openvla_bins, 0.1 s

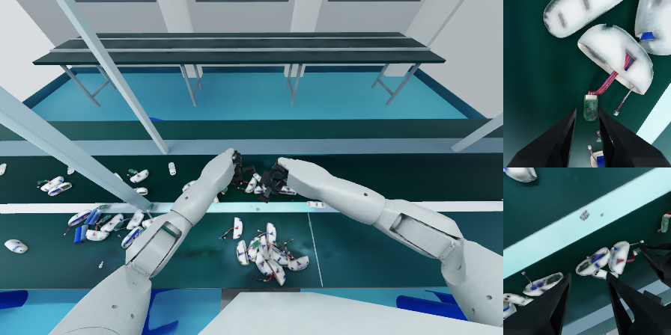R 77 104 785, -17 49 85, -89 -46 8, 55. L -82 77 887, 3 58 82, 19 80 -57, 34. Base. Head 0 54. Camera 791, 0 -58 -81

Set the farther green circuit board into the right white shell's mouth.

128 128 128 128 128 128 157 128 129 128 128 128 128 95 128 128 128 128 128
